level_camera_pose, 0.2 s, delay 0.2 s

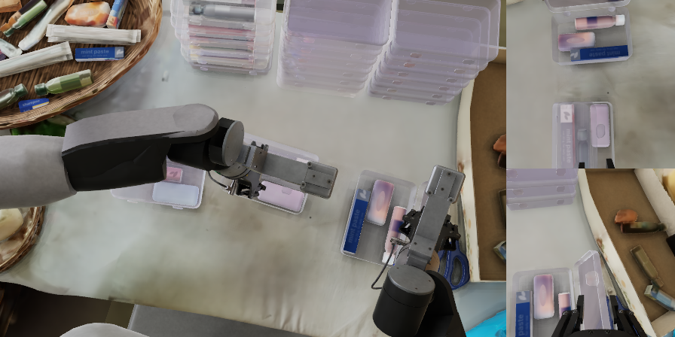R 294 986 125, 40 77 49, 89 -20 -40, 31. L 15 1000 197, 27 96 2, -29 10 -95, 27. Camera 1118, 0 98 21, 100 0 0
R573747281540577549589480460031 L504750299527596502471510405027

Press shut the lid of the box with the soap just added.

R560746285532579552592487463030 L501760293525597493469501405026
